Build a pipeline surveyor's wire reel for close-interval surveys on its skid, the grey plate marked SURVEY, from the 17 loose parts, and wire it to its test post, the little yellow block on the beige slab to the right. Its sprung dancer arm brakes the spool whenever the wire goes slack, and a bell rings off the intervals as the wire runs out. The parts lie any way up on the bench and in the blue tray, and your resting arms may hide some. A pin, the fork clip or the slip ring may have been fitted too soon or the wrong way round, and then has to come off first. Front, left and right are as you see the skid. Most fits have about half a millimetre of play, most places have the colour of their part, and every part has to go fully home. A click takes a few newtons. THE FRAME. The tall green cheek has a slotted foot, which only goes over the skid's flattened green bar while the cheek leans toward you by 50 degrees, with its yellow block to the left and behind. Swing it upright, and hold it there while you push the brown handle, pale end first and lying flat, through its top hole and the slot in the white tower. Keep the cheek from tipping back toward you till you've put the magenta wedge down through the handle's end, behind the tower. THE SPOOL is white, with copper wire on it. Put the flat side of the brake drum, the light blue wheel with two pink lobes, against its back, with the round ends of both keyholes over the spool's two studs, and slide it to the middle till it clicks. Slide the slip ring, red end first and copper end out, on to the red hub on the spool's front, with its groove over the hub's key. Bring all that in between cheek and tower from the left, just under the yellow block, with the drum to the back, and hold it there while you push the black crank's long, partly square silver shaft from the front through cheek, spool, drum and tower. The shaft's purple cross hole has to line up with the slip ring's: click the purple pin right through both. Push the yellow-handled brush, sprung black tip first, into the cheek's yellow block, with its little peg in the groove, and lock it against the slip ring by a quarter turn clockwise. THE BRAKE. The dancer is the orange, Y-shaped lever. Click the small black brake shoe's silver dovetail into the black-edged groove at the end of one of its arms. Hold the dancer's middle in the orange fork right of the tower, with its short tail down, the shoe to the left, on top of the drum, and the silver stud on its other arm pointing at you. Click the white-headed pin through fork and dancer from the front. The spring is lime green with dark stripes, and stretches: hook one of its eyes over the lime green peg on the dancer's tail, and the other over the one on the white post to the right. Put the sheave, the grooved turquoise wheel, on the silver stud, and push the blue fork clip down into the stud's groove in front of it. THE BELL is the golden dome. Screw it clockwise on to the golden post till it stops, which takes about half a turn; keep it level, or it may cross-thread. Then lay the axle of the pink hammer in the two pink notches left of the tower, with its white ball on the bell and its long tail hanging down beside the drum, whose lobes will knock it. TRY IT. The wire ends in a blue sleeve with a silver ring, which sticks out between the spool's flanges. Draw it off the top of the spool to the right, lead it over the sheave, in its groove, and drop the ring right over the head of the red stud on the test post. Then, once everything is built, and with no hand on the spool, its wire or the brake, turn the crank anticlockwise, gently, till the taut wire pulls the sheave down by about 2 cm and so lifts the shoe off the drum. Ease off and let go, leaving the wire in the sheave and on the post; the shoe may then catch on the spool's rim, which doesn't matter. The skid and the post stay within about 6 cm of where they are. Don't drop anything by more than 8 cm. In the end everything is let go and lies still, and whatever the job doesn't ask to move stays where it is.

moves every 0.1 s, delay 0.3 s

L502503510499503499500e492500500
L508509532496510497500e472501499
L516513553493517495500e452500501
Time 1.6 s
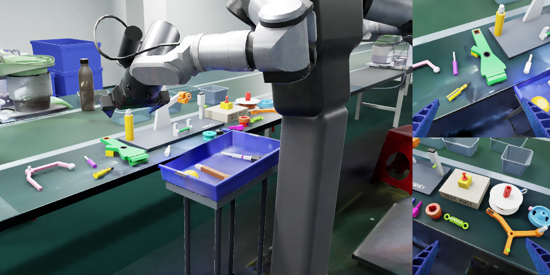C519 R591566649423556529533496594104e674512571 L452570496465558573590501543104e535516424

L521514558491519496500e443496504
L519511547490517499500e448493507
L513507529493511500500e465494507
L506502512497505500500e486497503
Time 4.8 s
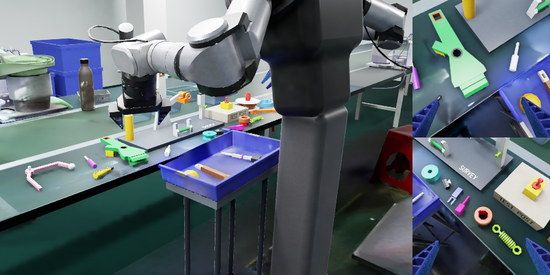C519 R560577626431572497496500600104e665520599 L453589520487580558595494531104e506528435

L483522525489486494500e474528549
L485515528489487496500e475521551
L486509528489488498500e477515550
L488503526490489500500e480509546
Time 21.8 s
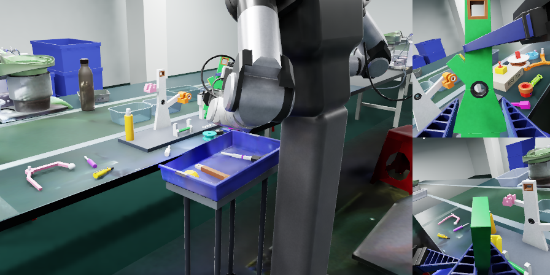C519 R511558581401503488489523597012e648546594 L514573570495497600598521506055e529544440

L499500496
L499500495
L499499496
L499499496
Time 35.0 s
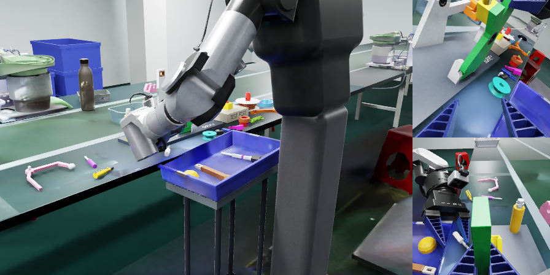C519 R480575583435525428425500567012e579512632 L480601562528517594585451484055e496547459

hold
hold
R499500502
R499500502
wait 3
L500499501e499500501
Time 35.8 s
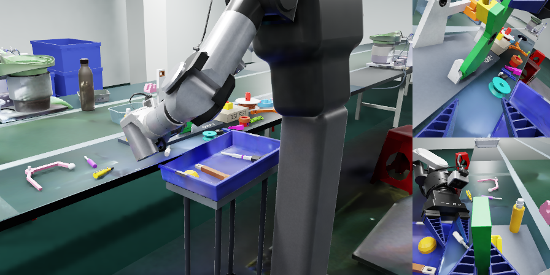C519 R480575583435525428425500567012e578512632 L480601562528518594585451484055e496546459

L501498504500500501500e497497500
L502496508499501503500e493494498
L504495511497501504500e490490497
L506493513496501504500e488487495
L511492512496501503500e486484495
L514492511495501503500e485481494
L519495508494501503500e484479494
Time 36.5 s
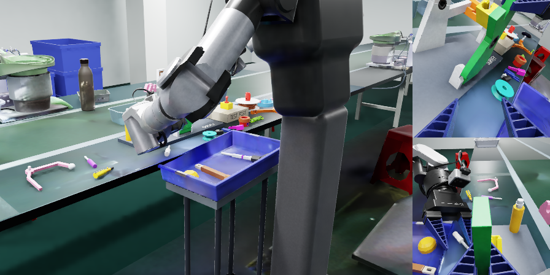C519 R480575583435525428425500567012e578512632 L480599566527523594588455486055e492543457

L522495505494500502500e484477493
L525498499492499501500e485474493
L526499493490498500500e486473492
L527501486489497499500e487472492
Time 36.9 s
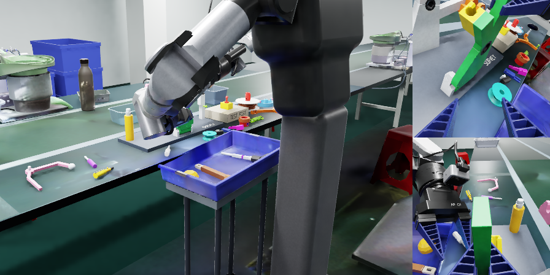C519 R480575583435525428425500567012e578512632 L486597570525532592590457491055e486534455

L526502481489496499500e489471493
L524504476488495498500e491472493
L522504472488494498500e493473494
L519503470488494499500e495475494
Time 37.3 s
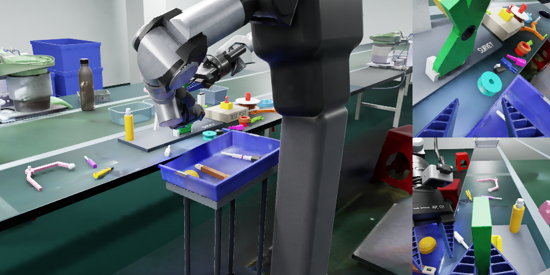C519 R480575583435525428425500567012e578512632 L494598565519546587590457503055e481523452

L517502470488494498500e496477495
L514502472490495499500e497480496
L511501476492495499500e498483497
L508500481493496499500e499487498
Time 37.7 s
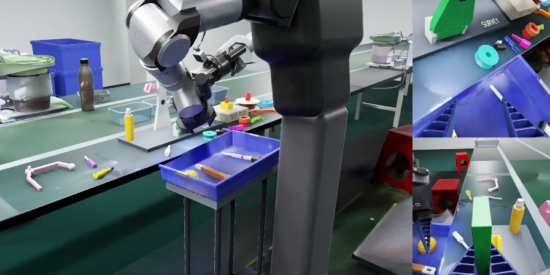C519 R480575583435525428425500567012e578512632 L500600554513559580589457518055e478514450

L505499489496498499500e500492498
L503500495e500497499
L501501498
hold
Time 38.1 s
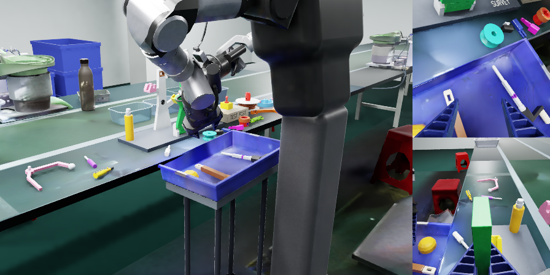C519 R480575583435525428425500567012e578512632 L503600546508567574587459528055e477507449

hold
hold
hold
hold
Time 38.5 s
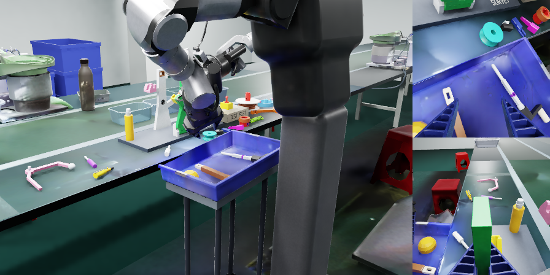C519 R480575583435525428425500567012e578512632 L504600545508568573586459529055e477507449

hold
L500501501e499502501
L500505504498496498500e497507506
L502512507495492496500e494514513
L506517508492490495500e492520520
L510522506489489495500e490522527
L516526500486491495500e488522534
L520527492483494496500e487518539
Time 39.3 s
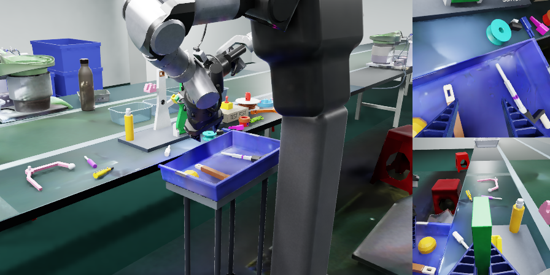C519 R480575583435525428425500567012e578512632 L504604546505572569582457539055e475511453

L517527483480497500500e488514543
L512524475479500503500e489509544
L506519470480502505500e491504542
L499513471482503507500e493501537
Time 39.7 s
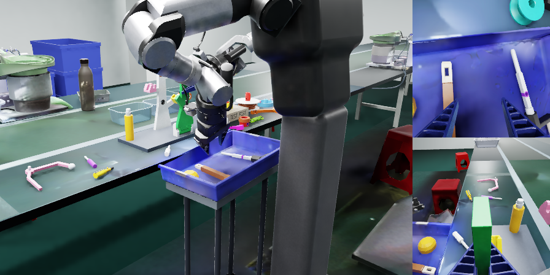C519 R480575583435525428425500567012e578512632 L511617542501588547573467560055e470519468

L495507476486504507500e496499529
L495503486492503504500e498498518
L498501495497501502500e499499507
hold
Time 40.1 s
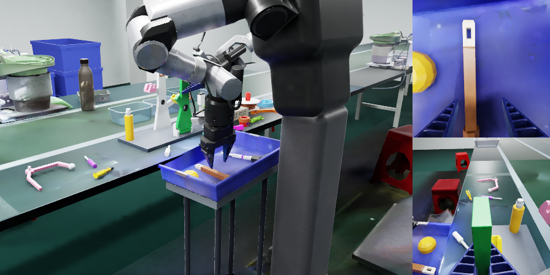C519 R480575583435525428425500567012e578512632 L512623531495597525576488563055e468521482

hold
hold
hold
L500503502500500500479
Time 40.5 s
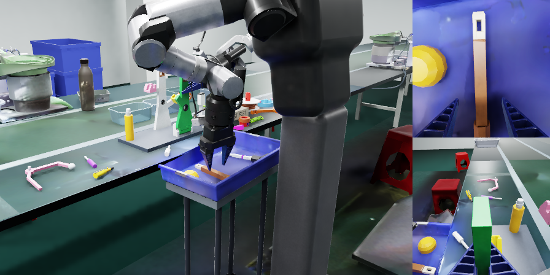C519 R480575583435525428425500567012e578512632 L511623528493598520578493563055e467521486

L499507502499500500479
L499510502499500500486
L499511502e506513491
L499508501e506512487
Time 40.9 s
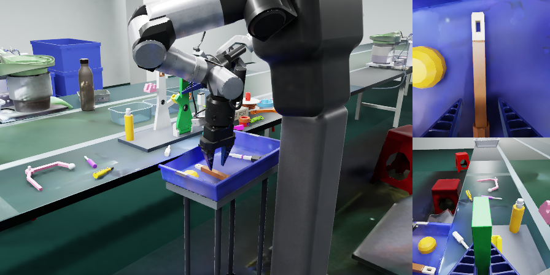C519 R480575583435525428425500567012e578512632 L511624529492598520578493563036e468522485

L498507502
L498507503
L499508503
L499506502
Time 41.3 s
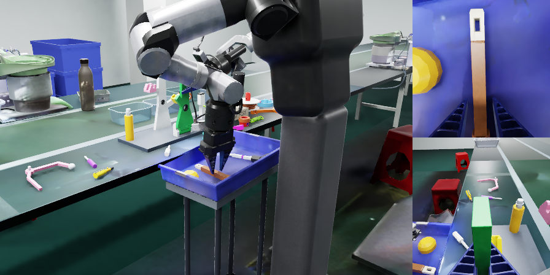C519 R480575583435525428425500567012e578512632 L511628529493598519578494563033e469525484

L499502501500500500467e503505494
L500500501500500500467e503504494
L499500500500499500481
L500500500500500500485
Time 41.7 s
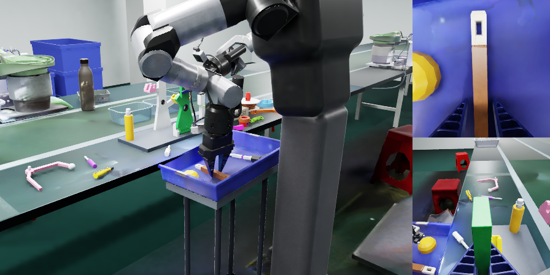C519 R480575583435525428425500567012e578512632 L511630530493598519578494562019e470527484

L500500500500500500485
L500500500500500500485
L500494500
L500488500
L500484502
L500484502
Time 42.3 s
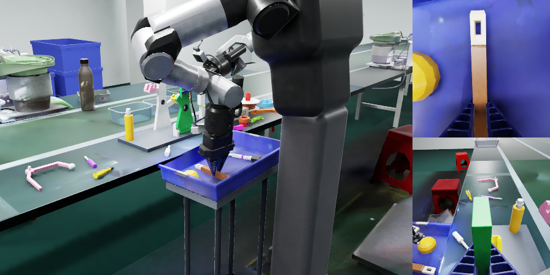C519 R480575583435525428425500567012e578512632 L511630530493598519578494563016e470527483

L500487502
L500493501
L500497501
hold
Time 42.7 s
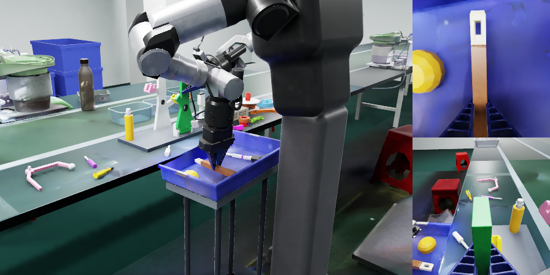C519 R480575583435525428425500567012e578512632 L511624530493598519578494563016e469525482

hold
L499499500499500500490e499499500
L497499499498500499490e499497500
L494498497496500499490e498494500
L491496495494499498490e497492499
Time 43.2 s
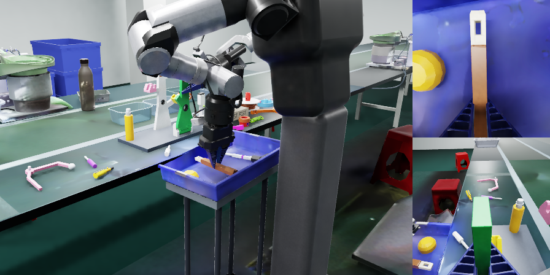C519 R480575583435525428425500567012e578512632 L511623530493598518577494563016e469523482

L491493495494499497490e496490499
L491491496494499496490e496488498
L493488497493500494490e496488499
L494485500494499493490e496486499
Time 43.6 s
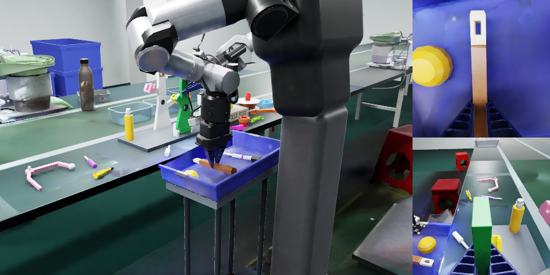C519 R480575583435525428425500567012e578512632 L508622527496599510577496564016e468521482

L496481503495498492490e496485498
L499478505496499491490e496486498
L501476508498499490490e497485497
L504474510499498490490e497485497
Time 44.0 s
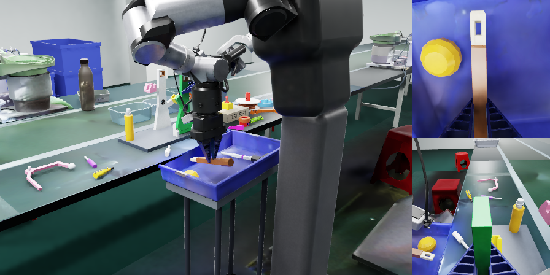C519 R480575583435525428425500567012e578512632 L507616526506600501576495565016e466516481

L505473513500498490490e498487498
L505473514502499490490e498488497
L504475513502499491490e499489497
L504478512502499493490e499491499
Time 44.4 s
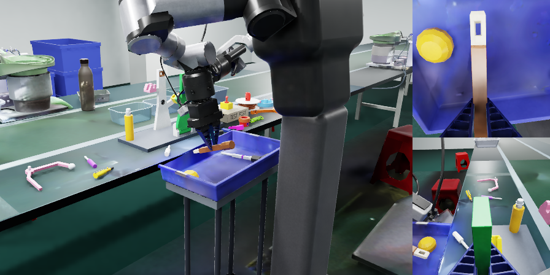C519 R480575583435525428425500567012e578512632 L510605529523597497573484566016e465509480

L503483510502500495490e499493499
L502490506502500497490e500496499
L501496503e500499499
hold
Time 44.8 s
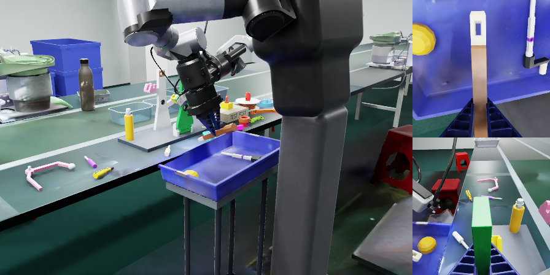C519 R480575583435525428425500567012e578512632 L512596533534594500570475566016e464506479

hold
hold
hold
L502498502500501500490e500501504
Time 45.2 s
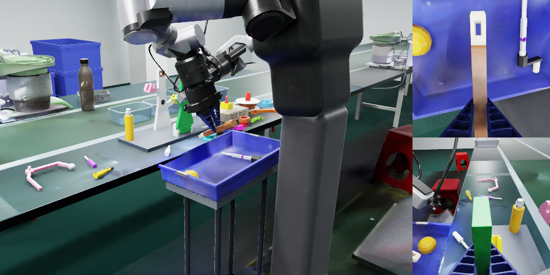C519 R480575583435525428425500567012e578512632 L512595534534594501570473566016e464505479

L504494507500502503490e498500512
L506488514500502507490e497499522
L508483519501503511490e497497530
L507480523504504513490e498495534
L506479524506504514490e500492534
L504480522506502513490e501491532
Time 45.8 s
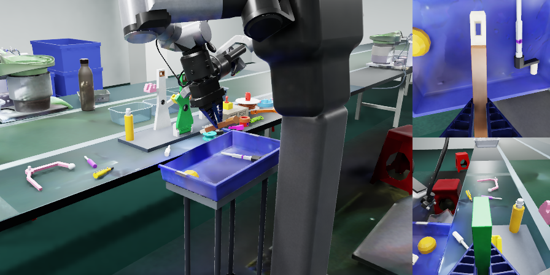C519 R480575583435525428425500567012e578512632 L514592537528596500572479566016e463505485

L504483517506501510490e502492526
L501489511504501507490e502494516
L500495505502501503490e501497508
L500499502
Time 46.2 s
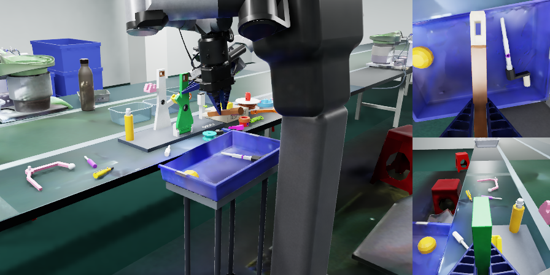C519 R480575583435525428425500567012e578512632 L516583547508599508577489563016e463502498

hold
hold
hold
L491492513501497505490e502496511
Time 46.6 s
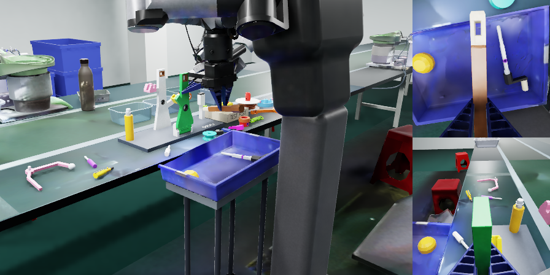C519 R480575583435525428425500567012e578512632 L516582548505599509578490562016e464501501

L475470541505490514490e506485532
L467448561510484520490e512475545
L476451551510487516490e512477536
L491476523505494506490e506489516
L498494504
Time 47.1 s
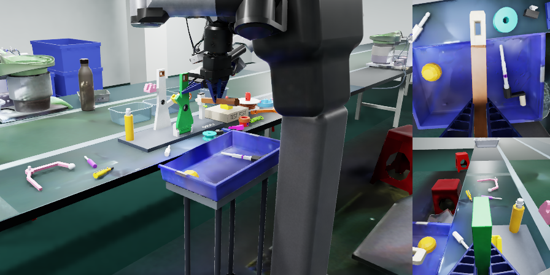C519 R480575583435525428425500567012e578512632 L509574558491599513572497569016e465498508

hold
hold
hold
L496500504
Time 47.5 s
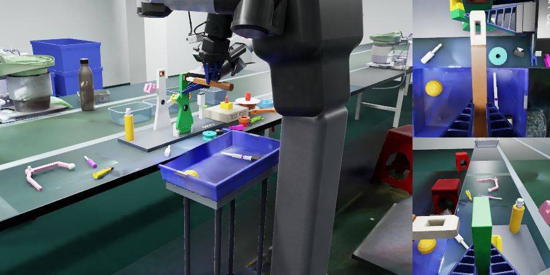C519 R480575583435525428425500567012e578512632 L505565568480596519566499575016e468493515

L493499507
L493499506501500499490
L494500506e499492496
L493500506e500491498
L493500505
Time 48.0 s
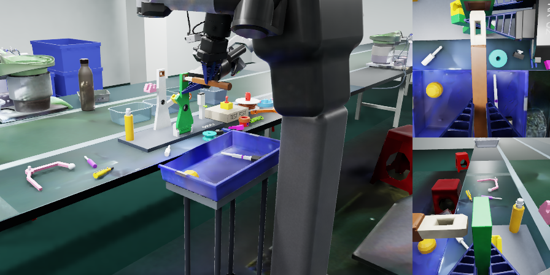C519 R480575583435525428425500567012e578512632 L504564569481596519566499575016e467492515

L494500505
L494500505
L494500505
L495501504
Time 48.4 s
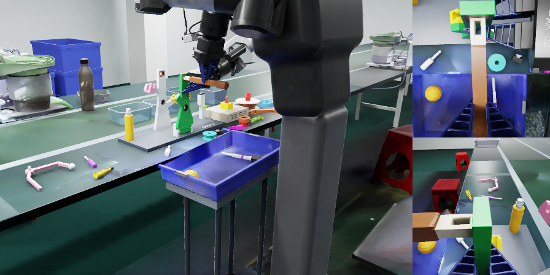C519 R480575583435525428425500567012e578512632 L501564571481596519566498575016e467490514

L496501504
L496501504
L496500503
L496501503e501495500
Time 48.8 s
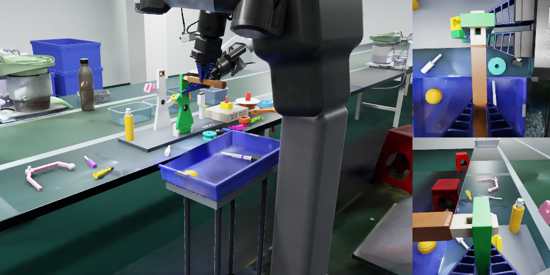C519 R480575583435525428425500567012e578512632 L499564573481596519566498575016e467490514

L497501503e501495500
L497500503
L498500502
L498500502
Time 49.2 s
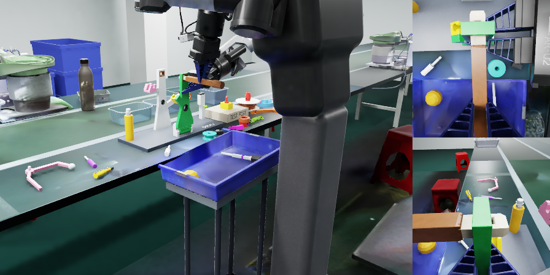C519 R480575583435525428425500567012e578512632 L498564574481596519566498575016e467490514

L497500502
L497500502
L497500502
L497501502
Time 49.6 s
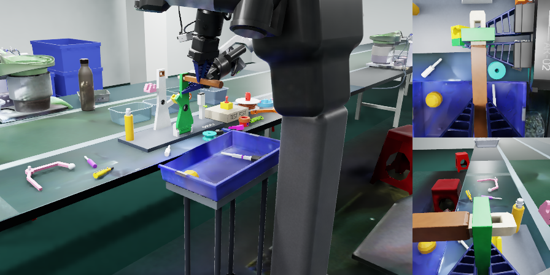C519 R480575583435525428425500567012e578512632 L497564575481596519566498575016e467489514

L497501502
L497500503
L497500502
L499500501
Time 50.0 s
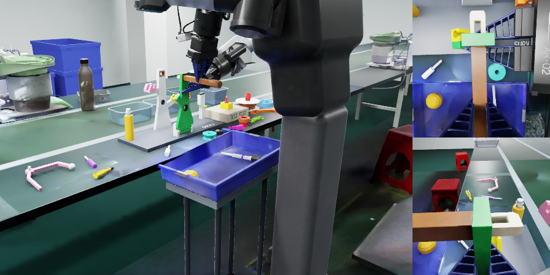C519 R480575583435525428425500567012e578512632 L496564576481596519566498575016e467489514

hold
hold
hold
L496500503
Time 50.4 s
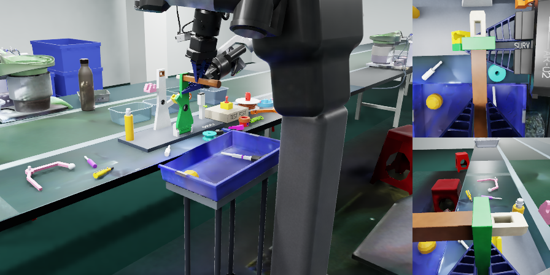C519 R480575583435525428425500567012e578512632 L496564576481596519566498575016e467489514

L494500506
L494500506
L495500505
L495500505
L495500504
L496500504
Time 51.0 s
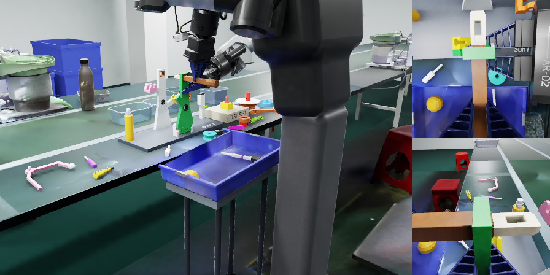C519 R480575583435525428425500567012e578512632 L494564578481596519566498575016e467489514

L496501504
L496501504
L497500503
L498500502
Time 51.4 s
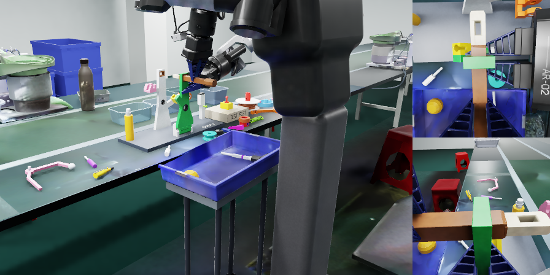C519 R480575583435525428425500567012e578512632 L492564580481596519566498575016e467490514

L498500502
L498500502
L497501503
L497501503
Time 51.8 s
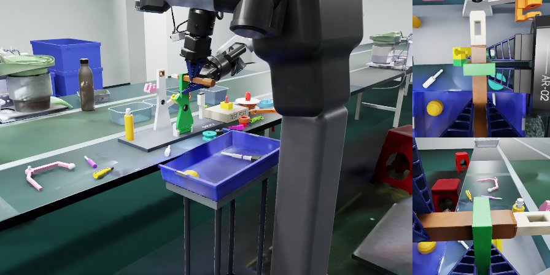C519 R480575583435525428425500567012e578512632 L491564580481596519566498575016e467490515

L497500502
L498500502
L498500503
L497501503
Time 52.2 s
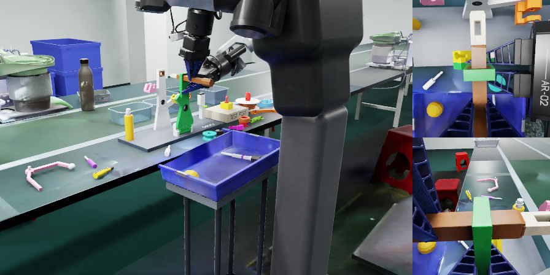C519 R480575583435525428425500567012e578512632 L490564581481596519566498575016e468490515

L497500503
L499500501
hold
hold
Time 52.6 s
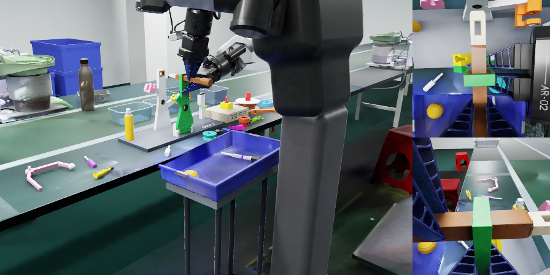C519 R480575583435525428425500567012e578512632 L489564582481596519566498575016e468490515

hold
L500501500500500500514
L500501500500500500514
L500500500500500500512
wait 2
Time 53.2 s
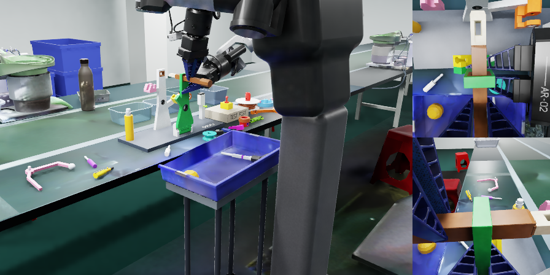C519 R480575583435525428425500567012e578512632 L488564583481596519566498575027e468490515

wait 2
L501495499
L502489498
L503485498
L502487498
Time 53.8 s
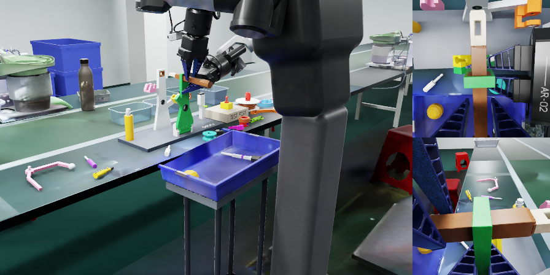C519 R480575583435525428425500567012e578512632 L489564582481596519566498575029e468489515

L501493499
L500498500
hold
hold
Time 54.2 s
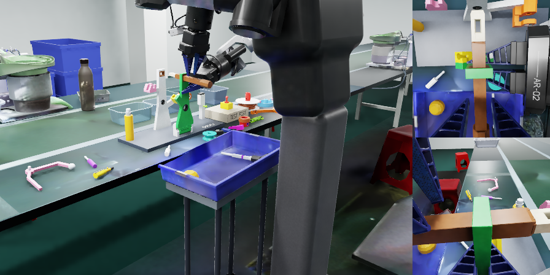C519 R480575583435525428425500567012e578512632 L489560582481596519566498575029e468487515

L502481499e501492499
L506448494e503478497
L507440494e504475496
L503467499e502486498
L500492500
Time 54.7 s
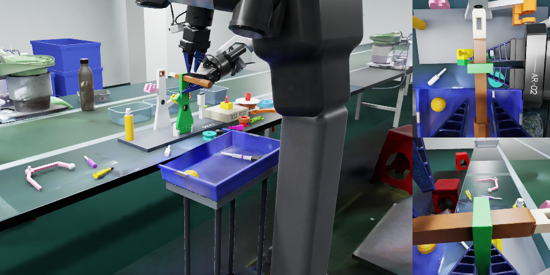C519 R480575583435525428425500567012e578512632 L491554580482597518566499575029e468486515

hold
hold
hold
L499500501501501500500e499501498
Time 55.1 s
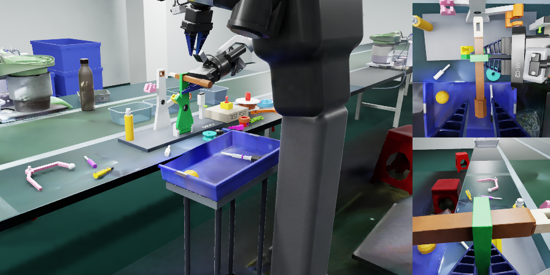C519 R480575583435525428425500567012e578512632 L492542579481596520566498575029e469480513

L498500505504504499500e496506494
L496501510507507499500e493513488
L491500513511510499500e490519482
L487497515514512500500e489524474
L480494515517512503500e490526468
L474489514519513507500e491527463
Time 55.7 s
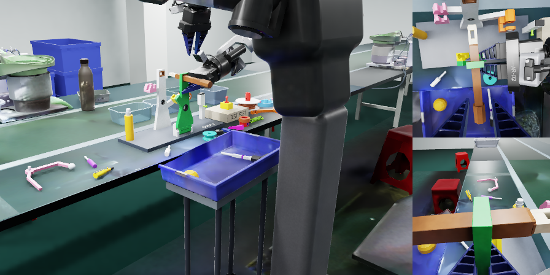C519 R480575583435525428425500567012e578512632 L490542583484594531573490567029e466485508

L466485509519513512500e494526458
L460480504518513517500e498524455
L457475497517511521500e502520453
L456471490515510525500e505516453
